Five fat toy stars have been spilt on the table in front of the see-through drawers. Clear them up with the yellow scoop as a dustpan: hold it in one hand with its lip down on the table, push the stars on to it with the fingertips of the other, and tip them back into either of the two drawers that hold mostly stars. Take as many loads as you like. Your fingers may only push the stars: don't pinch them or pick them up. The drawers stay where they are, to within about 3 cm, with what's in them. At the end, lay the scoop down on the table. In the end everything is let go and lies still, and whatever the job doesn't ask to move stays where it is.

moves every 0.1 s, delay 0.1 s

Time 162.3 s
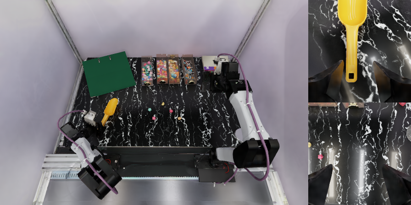C559 R570678384490572568599509505087 L421725350535550579593494463055

L488519511505499507500
L486508512506499508500
L486501512506499508500
L488500509505499507500
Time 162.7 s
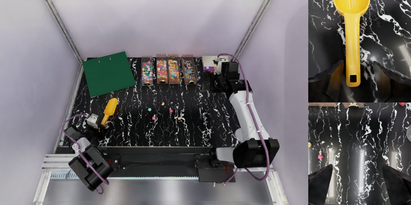C559 R570678384490572568599509505087 L421732351535549580592494462055

L491500507503499505500
L493500505502499504500
L494499504502499504500
L494499503501499503500
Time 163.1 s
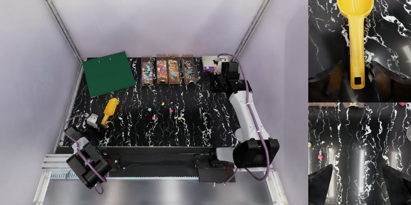C559 R570678384490572568599509505087 L420733352534548581593497462055

L494499503501499503500
L495500503500499503500
L495499503501499503500
L495499503501499503500
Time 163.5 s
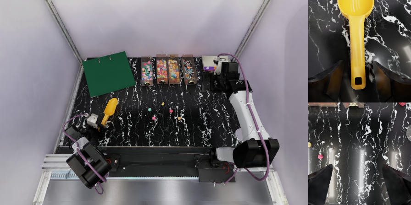C559 R570678384490572568599509505087 L419732352534548581593498462055

L495500502
L497501501
hold
hold
